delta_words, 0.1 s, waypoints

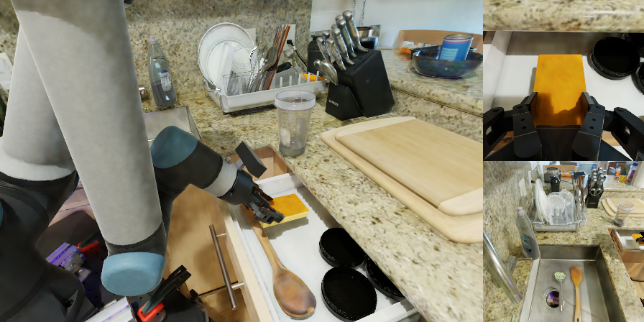R 48 402 412, 64 74 21, 31 0 -95, 52. Camera 509, -3 54 84, 100 6 0

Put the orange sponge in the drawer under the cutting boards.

R right 20 down 20 away 5 tipaway 0 close 40
